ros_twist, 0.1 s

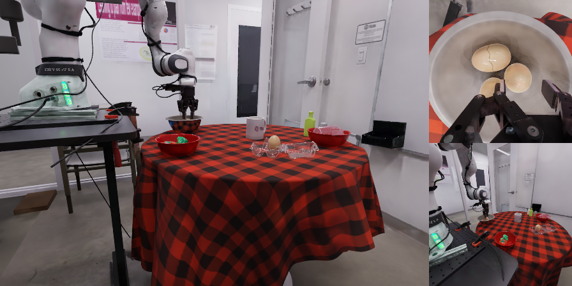R 515 252 70, 0 -2 -100, 89 46 -1, 56. Camera 128 -961 248, 39 89 -24, 91 -41 0

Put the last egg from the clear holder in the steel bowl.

twist: {linear: {x: 0.034, y: -0.119, z: 0.208}, angular: {x: 0.01, y: 0.02, z: 0.09}}
gripper: {position: 0.062}
